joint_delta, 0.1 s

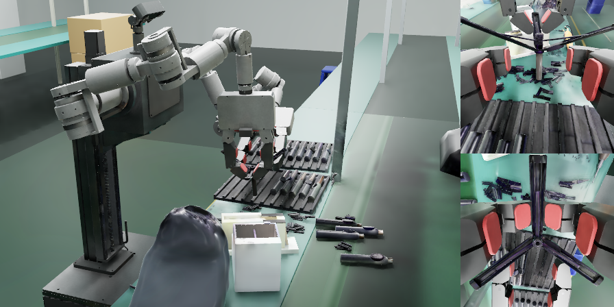R joints 17 98 13 -57 -83 -104 -32, 439 -98 165, 4 5 -100, -99 -16 -5, 3. L joints -112 -82 106 -114 -70 86 41, 427 23 169, 8 -91 -41, -100 -5 -8, 106. Camera 935 -1681 852, -32 88 -34, 94 34 0

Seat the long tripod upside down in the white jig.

R510490507497507490497497
